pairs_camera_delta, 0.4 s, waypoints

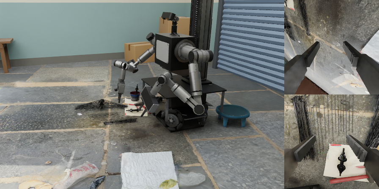R -200 50 2156, -17 94 31, -17 -34 92, 59. L -8 118 1666, -41 67 63, 31 74 -59, 46. Camera 937, 0 -94 -34

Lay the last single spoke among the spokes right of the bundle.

R: position x=+1 y=-2 z=+0 rotation rx=+0.1 ry=+0.0 rz=+0.0 grip=+1 | L: position x=+1 y=+0 z=+2 rotation rx=+0.1 ry=+0.1 rz=+0.0 grip=+1
